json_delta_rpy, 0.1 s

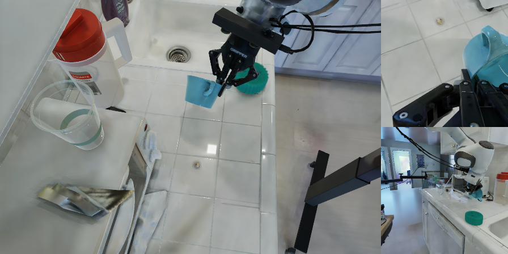R 678 212 326, 12 58 -81, 99 -11 7, 5. Camera 589 570 824, 20 -42 -89, -90 -43 0

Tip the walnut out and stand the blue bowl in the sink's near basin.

{"arm": {"position": {"x": 2.8, "y": -6.9, "z": -0.1}, "rotation": {"roll": -1.2, "pitch": -0.2, "yaw": -0.1}, "grip": 0.00}}
